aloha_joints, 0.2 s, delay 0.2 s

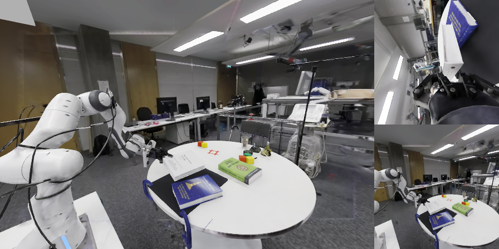R joints 47 40 -17 -113 -74 106 69, 597 72 149, 44 -87 -19, 8 25 -96, 40. Camera 72 -663 587, 67 71 -21, 72 -69 -5
[0.812, 0.691, -0.296, -1.967, -1.284, 1.854, 1.207, 0.46]

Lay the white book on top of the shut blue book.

[0.757, 0.616, -0.327, -2.074, -1.268, 1.891, 1.248, 0.00]
